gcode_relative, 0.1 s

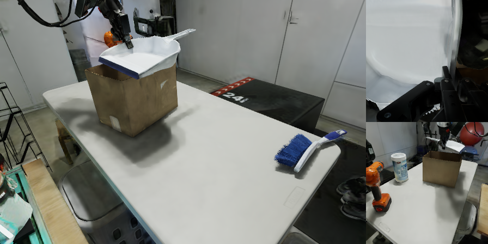R 520 96 276, 8 -48 -87, 8 88 -47, 8. Camera 144 -595 438, 56 63 -54, 73 -68 -3

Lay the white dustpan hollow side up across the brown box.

G91 G1 X-8.0 Y12.2 Z0.0 A-0.1 B0.0 C1.2 S0.0
